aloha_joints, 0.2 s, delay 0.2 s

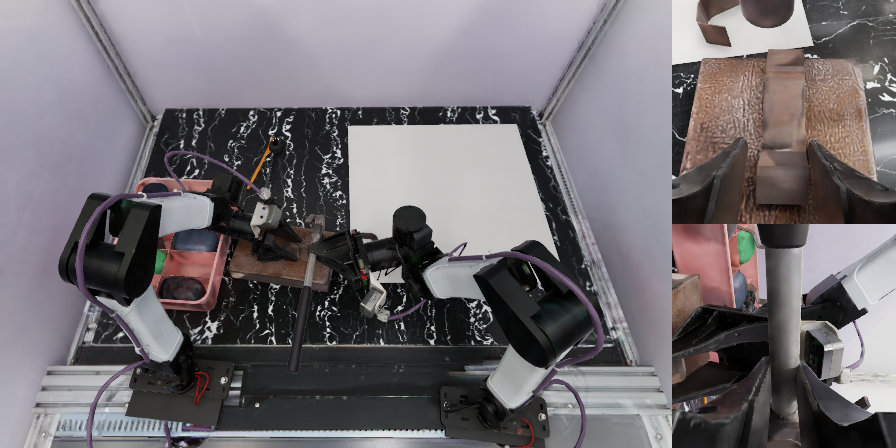R joints 38 101 39 53 -71 -99, 222 57 172, -33 94 -5, -2 4 100, 17. L joints -8 102 50 -23 72 75, 281 117 68, -5 -95 -30, -100 6 -1, 42. Camera -107 -28 852, 50 7 -86, 11 -99 -1
[-0.140, 1.784, 0.872, -0.409, 1.258, 1.308, 0.49, 0.659, 1.769, 0.673, 0.933, -1.247, -1.726, 0.20]

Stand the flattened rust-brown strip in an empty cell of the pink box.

[-0.140, 1.784, 0.872, -0.414, 1.258, 1.308, 0.32, 0.667, 1.766, 0.663, 0.931, -1.239, -1.723, 0.00]
